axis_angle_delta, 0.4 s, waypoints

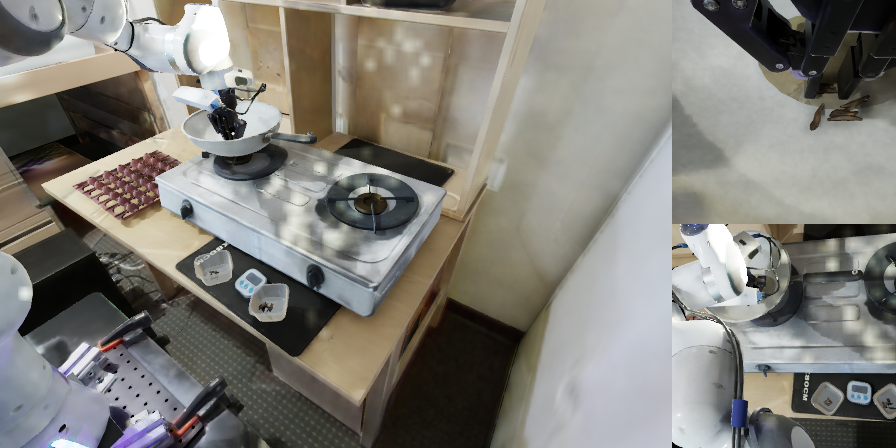R 649 302 155, -2 -1 -100, 2 -100 1, 20. Camera 101 -466 624, 61 44 -65, 58 -81 -1

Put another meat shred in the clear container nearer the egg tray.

position: 0.6 0.2 -0.8; rotation: 0.30 -0.93 0.21 1.3; gripper: 2.0
